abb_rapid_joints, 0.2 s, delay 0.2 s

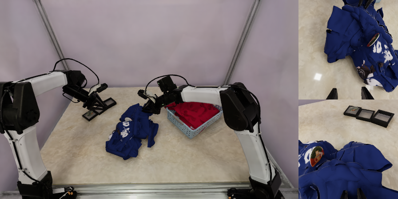R joints 38 128 100 -18 -35 -26, 387 34 119, 9 81 -58, 98 -17 -7, 11. L joints -4 113 94 -65 47 61, 381 247 154, 1 -73 -69, -93 -26 27, 29. Camera -166 -3 662, 76 1 -65, 0 -100 -2
T_ROB_R: MoveAbsJ [37.9,127.9,100.0,-17.9,-34.8,-25.7], vmax, fine, tool0;
T_ROB_R: g_MoveTo 10.7;
T_ROB_L: MoveAbsJ [-3.8,113.5,94.1,-65.4,46.8,60.6], vmax, fine, tool0;
T_ROB_L: g_MoveTo 29.3;

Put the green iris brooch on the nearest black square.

T_ROB_R: g_MoveTo 0.0;
T_ROB_L: MoveAbsJ [-17.0,112.2,94.3,-63.4,40.7,83.0], vmax, fine, tool0;
